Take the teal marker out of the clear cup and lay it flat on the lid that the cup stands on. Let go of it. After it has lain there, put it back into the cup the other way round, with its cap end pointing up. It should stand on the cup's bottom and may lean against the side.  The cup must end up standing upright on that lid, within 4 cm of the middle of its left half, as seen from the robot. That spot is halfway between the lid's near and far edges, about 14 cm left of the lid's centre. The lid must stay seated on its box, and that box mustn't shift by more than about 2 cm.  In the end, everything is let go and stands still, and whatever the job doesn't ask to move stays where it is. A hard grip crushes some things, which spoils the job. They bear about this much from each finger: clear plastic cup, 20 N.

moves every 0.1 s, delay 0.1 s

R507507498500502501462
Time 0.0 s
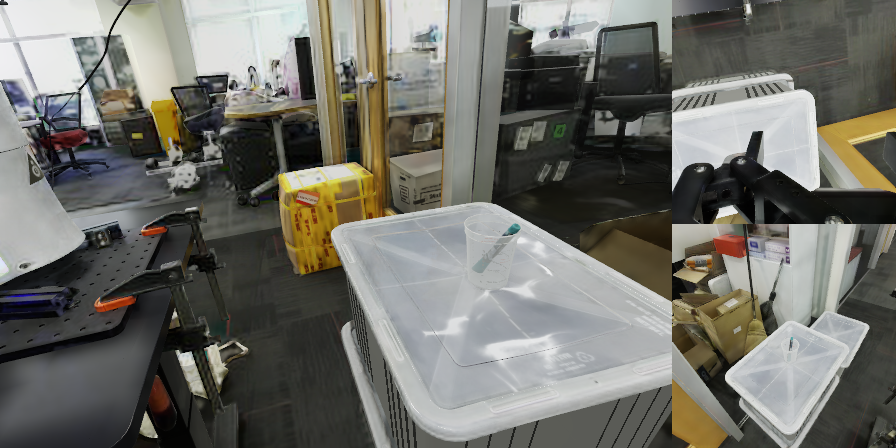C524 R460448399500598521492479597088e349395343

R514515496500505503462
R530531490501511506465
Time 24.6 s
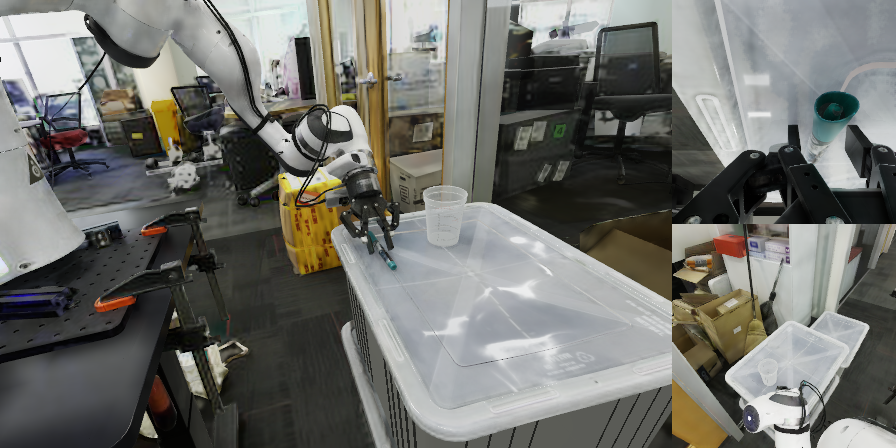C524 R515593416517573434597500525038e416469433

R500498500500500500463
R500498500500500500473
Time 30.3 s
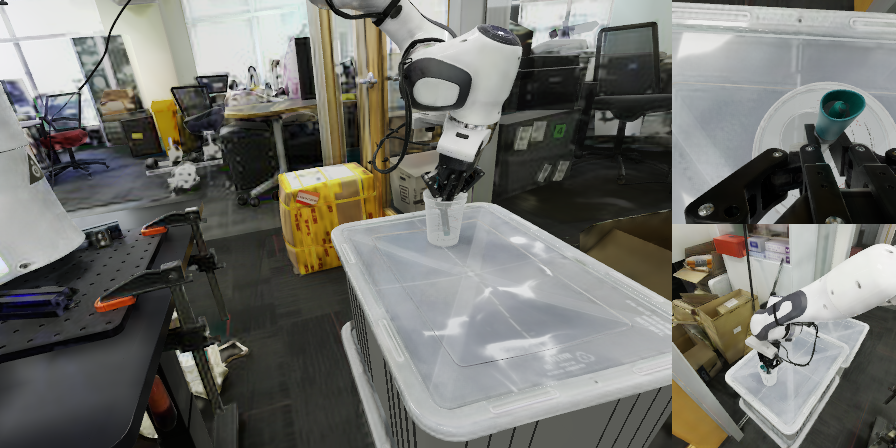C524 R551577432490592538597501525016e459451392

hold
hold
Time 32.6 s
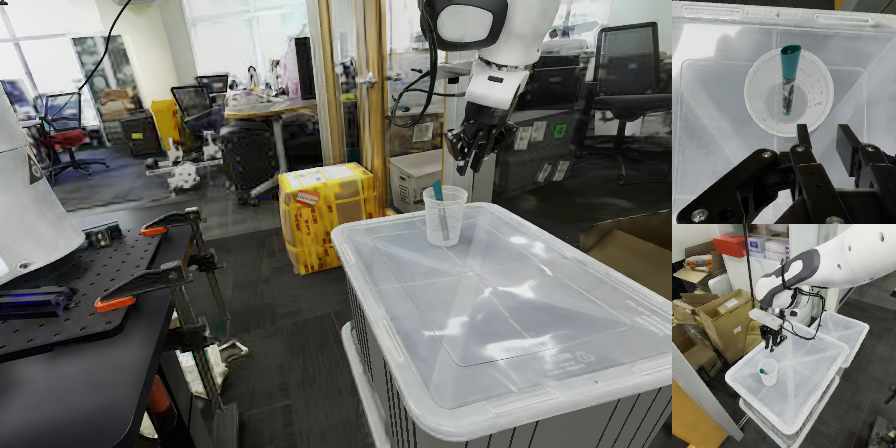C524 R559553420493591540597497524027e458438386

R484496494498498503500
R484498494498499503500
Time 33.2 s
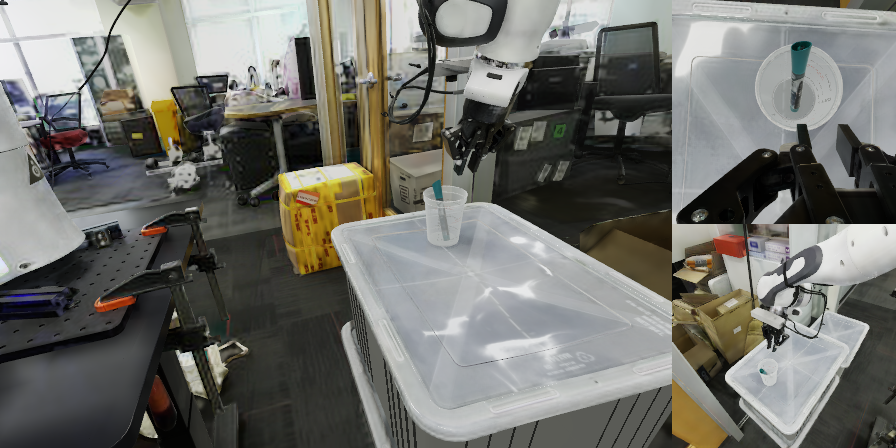C524 R557552418491592539597499525027e457436385

R495497499
R497499499
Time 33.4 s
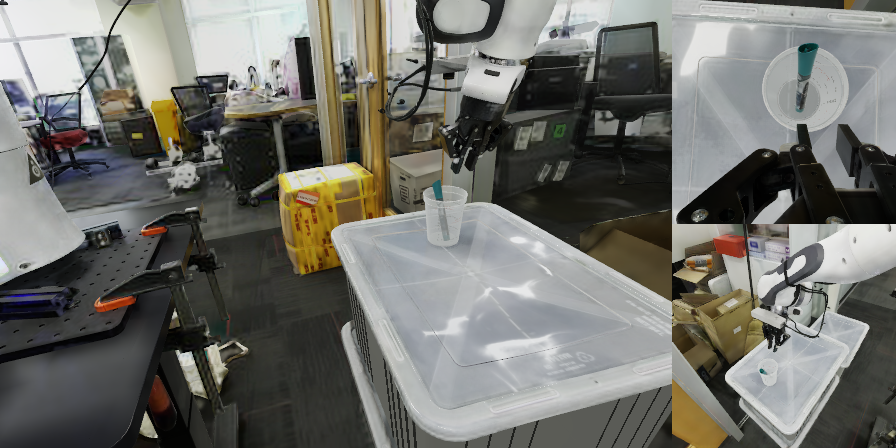C524 R555552418490592539597499525027e456434385

hold
R502502498
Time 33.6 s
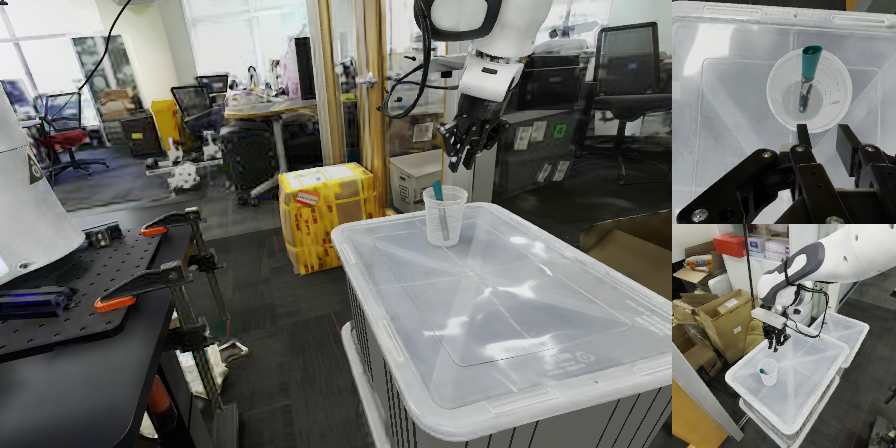C524 R555551418490592538597500526027e456434386

R503502499
R503502500
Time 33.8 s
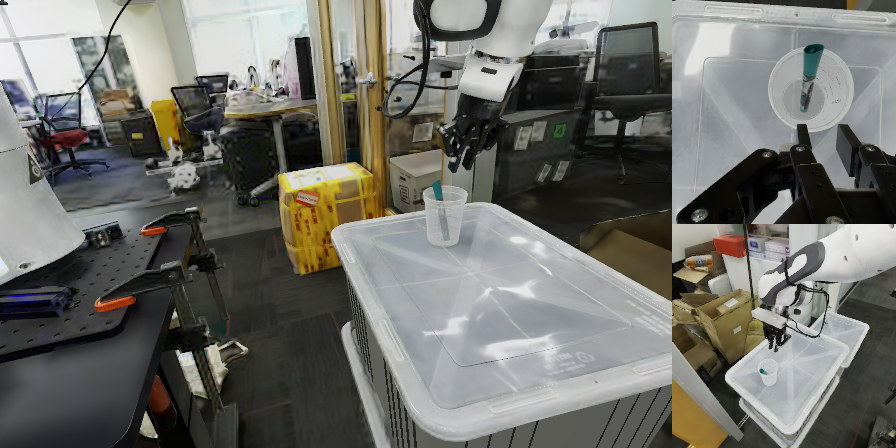C524 R554551418490592538597500525027e456433386

R503502501
R503502501
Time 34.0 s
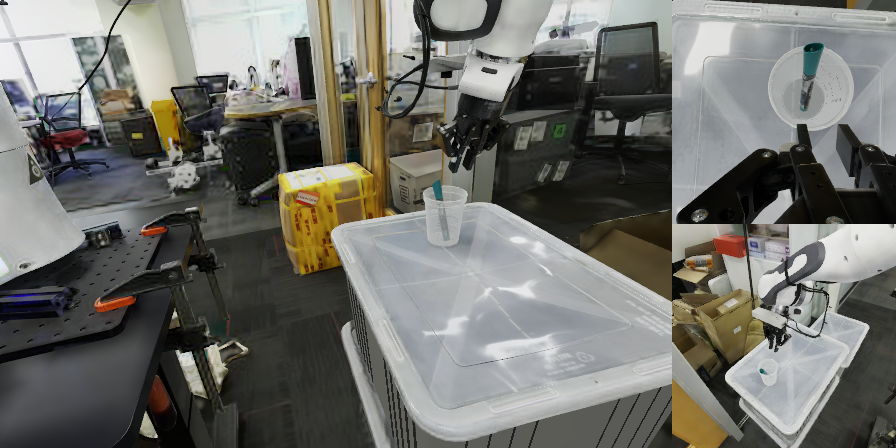C524 R554551417490592538597500525027e456433386

R503502501
R503502501
R503502501
R503502501
R503502501
R503502501
R503502500
R503501500
R503501500
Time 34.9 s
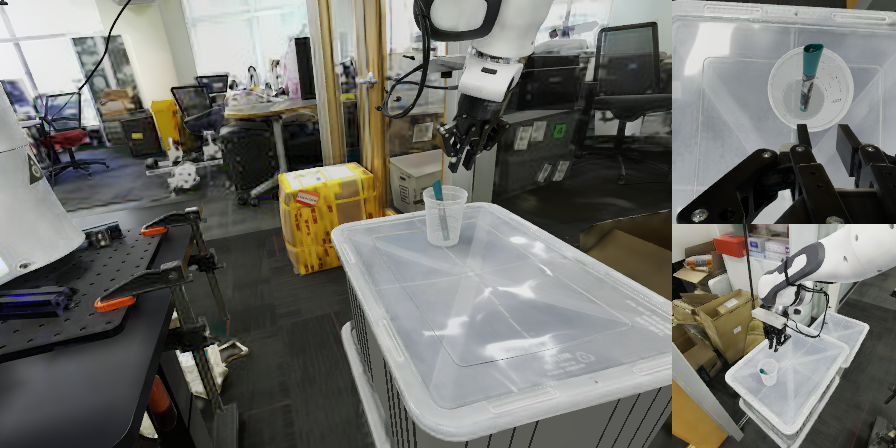C524 R555551418490592538597500525027e456434386

R502501500
hold
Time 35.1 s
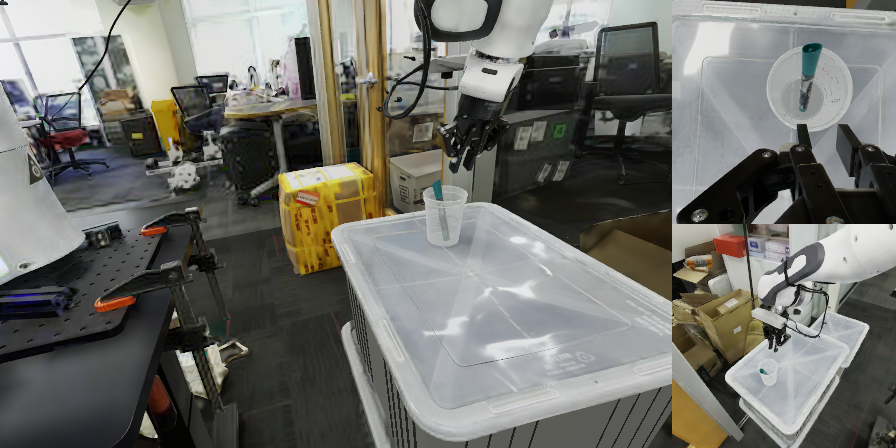C524 R555551418490592538597500525027e456434386

hold
hold
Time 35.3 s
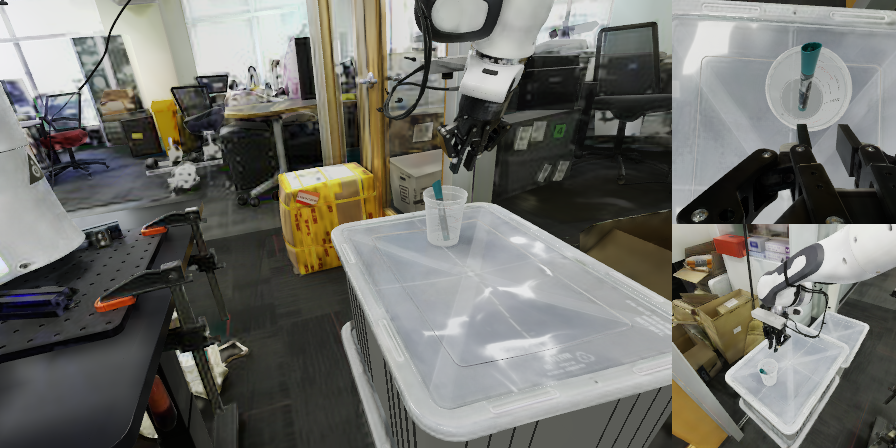C524 R555552418490592538597500525027e456434386

done
